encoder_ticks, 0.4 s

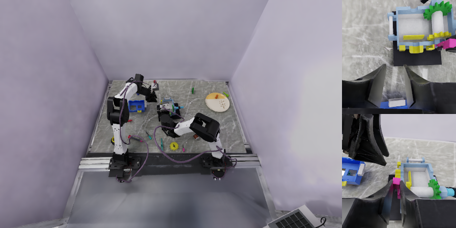R joints 60 118 58 58 52 1, 359 59 137, 99 14 -1, 14 -99 0, 14. L joints -10 125 105 -49 52 64, 454 110 116, 8 -81 -57, -100 -9 0, 36. Camera -196 22 937, 53 -3 -85, -2 -100 2
2733,3388,2703,2714,2642,2063,14,1932,3472,3247,1487,2642,2779,36

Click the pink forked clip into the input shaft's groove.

2734,3408,2699,2739,2645,2062,0,1932,3472,3247,1487,2642,2779,36
